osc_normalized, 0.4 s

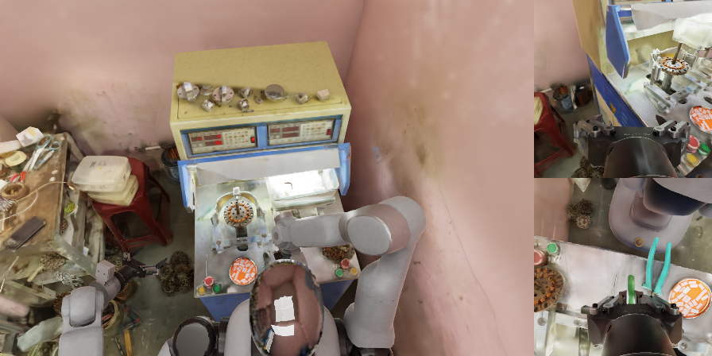R 294 -26 96, 5 1 -100, -35 94 -1, 15. L 293 439 164, 73 -32 -60, -39 -92 2, 101. Camera -92 29 1226, 56 2 -83, 2 -100 -1

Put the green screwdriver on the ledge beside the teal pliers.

[-0.017, 0.014, -0.247, 0.000, 0.071, -0.246, 1.00, 0.000, 0.000, 0.000, 0.000, 0.000, 0.000, -1.00]
